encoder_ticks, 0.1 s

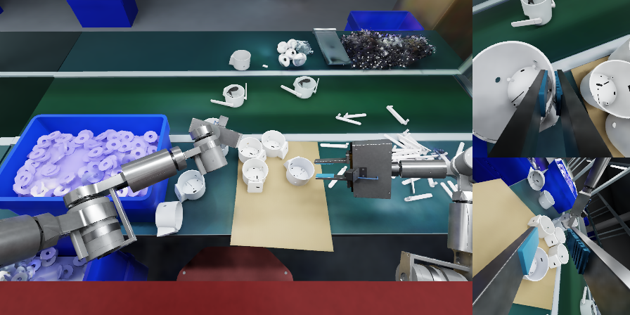R joints 121 -84 102 78 66 -98 55, 367 -238 183, 22 89 -40, 66 17 74, 36. L joints -122 -111 150 -49 14 60 -48, 556 42 103, 61 -12 -78, -32 -94 -11, 8. Torso joints 160. Base. Head 0 58. Camera 59 1 735, 53 0 -85, 0 -100 1
3425,1093,3208,2940,2803,936,2674,36,656,786,3753,1489,2205,2726,1499,8,160,0,0,2048,2048,2707

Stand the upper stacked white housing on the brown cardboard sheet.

3409,1089,3234,2946,2821,938,2695,36,656,786,3753,1489,2205,2726,1499,0,160,0,0,2048,2048,2705
